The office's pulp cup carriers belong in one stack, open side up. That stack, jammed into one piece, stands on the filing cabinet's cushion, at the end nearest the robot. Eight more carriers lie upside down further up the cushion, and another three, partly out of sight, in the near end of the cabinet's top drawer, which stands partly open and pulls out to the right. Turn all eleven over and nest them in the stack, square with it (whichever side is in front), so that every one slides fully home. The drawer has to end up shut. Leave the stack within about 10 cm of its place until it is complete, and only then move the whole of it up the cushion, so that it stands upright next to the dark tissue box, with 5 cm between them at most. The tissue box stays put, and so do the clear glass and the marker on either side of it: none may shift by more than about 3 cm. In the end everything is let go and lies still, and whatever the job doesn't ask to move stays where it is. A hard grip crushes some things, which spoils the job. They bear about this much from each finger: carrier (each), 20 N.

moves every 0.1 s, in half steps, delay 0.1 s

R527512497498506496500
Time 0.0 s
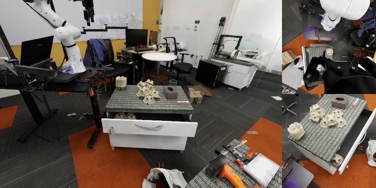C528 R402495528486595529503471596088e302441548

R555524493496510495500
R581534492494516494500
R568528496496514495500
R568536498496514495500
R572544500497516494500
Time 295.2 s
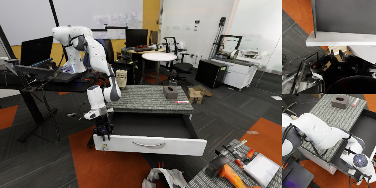C528 R444661393518594471598482504030e403530495

R487520483496506495500
R489516487498506496500
R489510487498506496500
R489508487498506496500
R487506487498506496500
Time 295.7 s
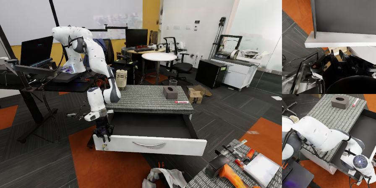C528 R444663393518594471598482504030e402532494

R485506486498506496500
R486506489498506496500
R491504492
R498502496
hold
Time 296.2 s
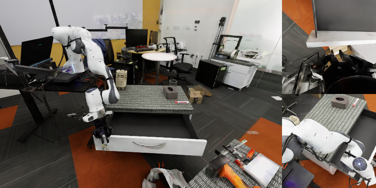C528 R442664391519593469598480501030e400533493

R505498503
R502498504
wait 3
R500502512505498503500
R500504519510498503500
R503506530516498505500
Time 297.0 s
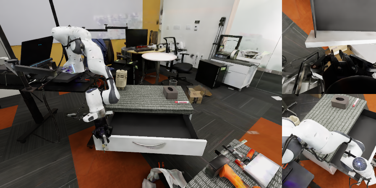C528 R443664391520593470598480502030e400533493

R502504536519500507500
R502500548525502508500
R504496560532502509500
R504494579534502509500e520446502
R506492596536502510500e524436503
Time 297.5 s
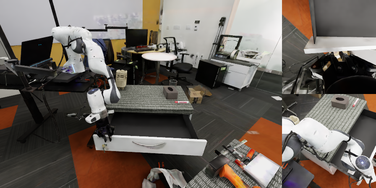C528 R445666397517597481598482501030e401532493

R506492604534502509500
R512494618537502508500
R516494630538502506500
R515494625535502507500
R516494630535502507500
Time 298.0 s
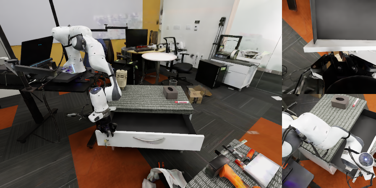C528 R447667411514599496599486499030e404527494

R514492634537502508500
R511490623534502509500
R512490625535502507500
R511488627537502508500
R509488619534502509500
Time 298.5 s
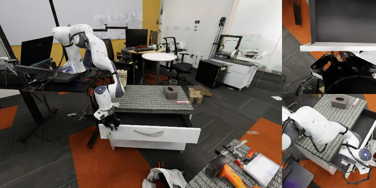C528 R450668427511599512599489497030e407523497

R510486622534502509500
R512486625534502509500e512462507
R510486617533502508500e509464505
R511484620535504507500
R509484614534504506500
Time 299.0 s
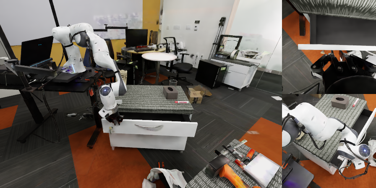C528 R453669443507596527600493497030e408521498

R508482605531504507500
R506482589526504506500
R503480578526502506500
R501480570526502506500
R500480563525502508500
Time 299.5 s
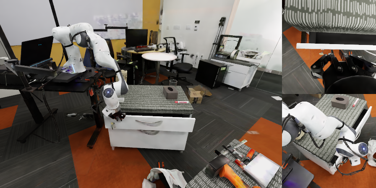C528 R455670455506592538600495496030e409521499

R503480555524502507500
R502482548522504506500
R502486543522504506500
R503488541522504506500
R503490541522502506500
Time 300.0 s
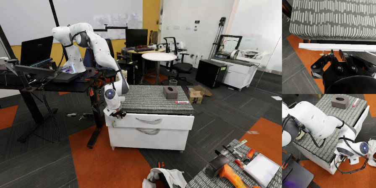C528 R455668461503589546600498496030e409521498

R505494535519502504500
R503494530514502504500
R504494525512504503500
R503494523510504503500
R503494523510504503500
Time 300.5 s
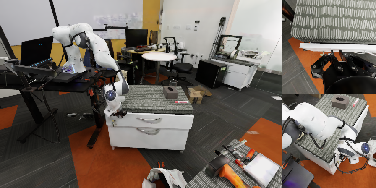C528 R455668463503587550600499496030e408522498

R504494521510502503500
R502496520508502502500
R502496513506502501500
R502498508
R500498504
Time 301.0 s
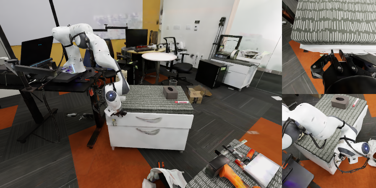C528 R456668465502585553600500495030e408523498

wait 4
R500500507
R500500512
R500500516
R499500521
R499500525
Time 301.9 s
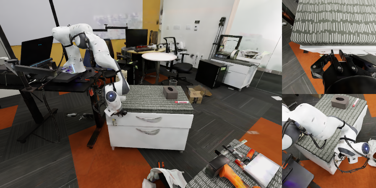C528 R456667466503584554600500495030e408523498

R499500525
R498498527
R495498527
R495496527
R495496525
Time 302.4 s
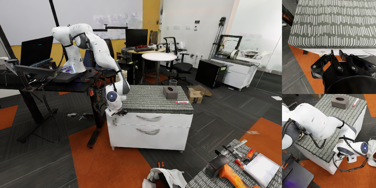C528 R457668469503584555600500495030e408523498

R494494522
R494494522
R494494522
R494494522
R494494522
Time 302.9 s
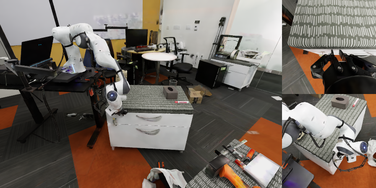C528 R457668469503584554600500495030e408523498

R494494522
R494494522
R494494522
R495496492
R496500463
R497500461
R493488440
R489478424
R489434431498508503540
R490396443500516504540
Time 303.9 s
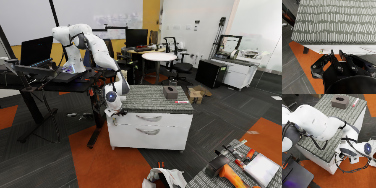C528 R457664462504583555600500493033e407521496

R487366478501522505540
R484344511503528506540
R474342556505530508538
R463346590508534507530
R462388580503526506522e501334542
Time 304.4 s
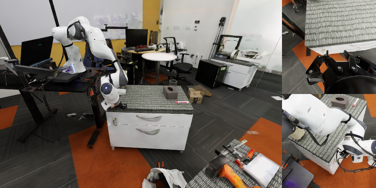C528 R458642462509581558598504480075e406504496

R454402594501526505513
R451410603500530504505
R450420608500530504500
R451426606497530505500
R454432598497528505500
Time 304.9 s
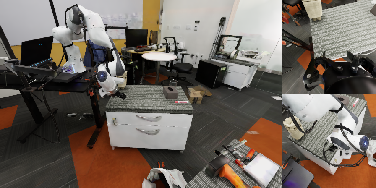C528 R453628480514578561594509468088e406482502

R461448570494522503500
R460454567494522503500
R460458567495524501500
R459458578496526502500
R463464559494522503500
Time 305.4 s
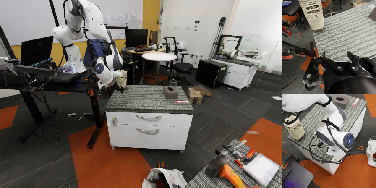C528 R450621496519576562590512458088e404470509

R462466561494522503500
R461466565495524504500
R460468576495526504500
R461472558492520505500
R460474560492520505500
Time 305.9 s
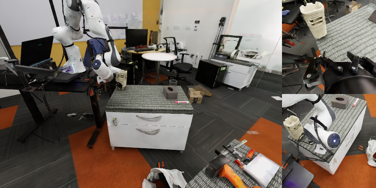C528 R446618510524575562585515450088e401462514

R460476564492522505500
R456478574494524506500
R458482556492520505500
R455484557492520505500
R456486560494520503500
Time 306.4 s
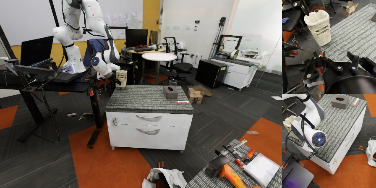C528 R444615524528574562579519442088e399457518

R451488571494522503500
R453492551491516504500
R452498553491516504500
R453502556491518504500
R450508566492520505500
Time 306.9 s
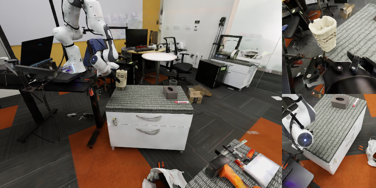C528 R441615539534572561573521435088e399455522

R451506548490516506500
R454524543490516508500
R459536538490516508500
R460548537490516508500
R457554530490514508500
